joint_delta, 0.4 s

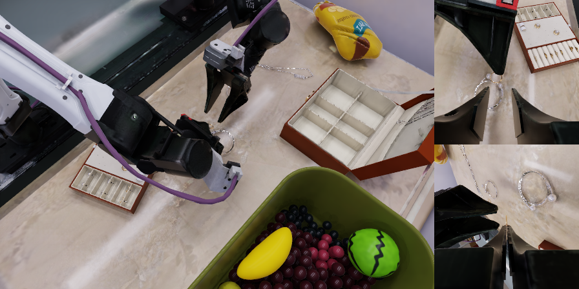R joints 21 109 68 -20 -42 32, 325 -42 94, 10 76 -64, 5 -65 -76, 1. L joints -28 103 51 17 53 29, 314 0 97, 7 -93 -35, -100 -8 2, 34. Camera 543 -255 622, -30 34 -89, 75 66 0

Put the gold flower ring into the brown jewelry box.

R500500500500500500499 L491526519512490491501
